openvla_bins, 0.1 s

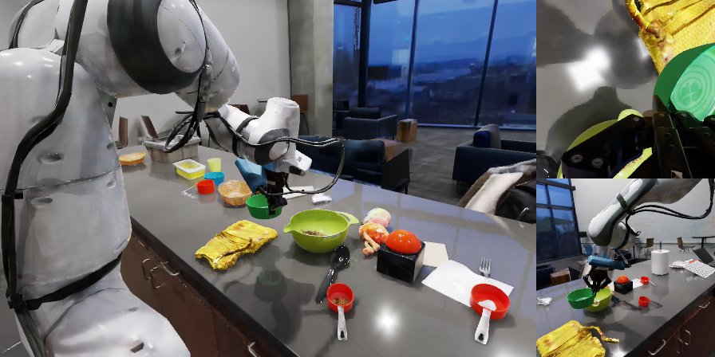R 11 97 890, -8 81 58, -38 -56 73, 3. Camera 537, -6 -94 -32

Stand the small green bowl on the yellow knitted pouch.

120 127 136 128 130 129 1
